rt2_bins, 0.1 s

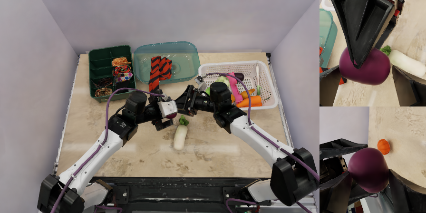R 340 9 208, 34 88 -34, 6 -38 -92, 62. L 326 35 207, 39 -80 -45, -92 -33 -21, 85. Camera 46 52 921, 38 2 -92, 1 -100 -2

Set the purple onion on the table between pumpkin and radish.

0 128 128 128 128 128 128 180 129 126 127 128 128 128 0
